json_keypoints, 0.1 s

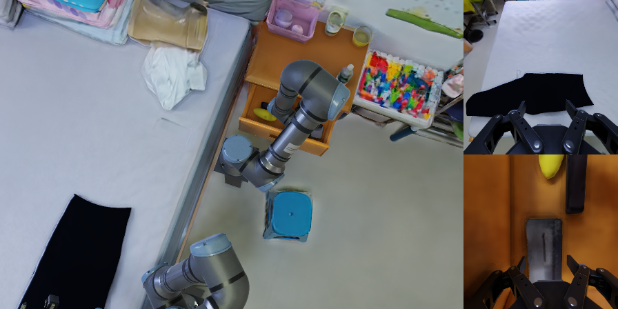R -270 -651 -181, 0 -5 -100, 9 -99 5, 88. L 382 410 416, 48 0 -88, -1 -100 0, 88. Camera -100 10 1718, 7 -21 -98, -94 -33 0
{"right": {"points": [-270.0, -644.8, -61.0, -274.5, -597.3, -183.6, -265.0, -704.3, -178.2]}, "left": {"points": [323.9, 410.2, 521.0, 381.1, 355.8, 415.9, 381.9, 463.4, 415.7]}}

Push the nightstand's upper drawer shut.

{"right": {"points": [-269.2, -643.9, -51.0, -273.5, -596.2, -173.5, -264.0, -703.3, -168.3]}}
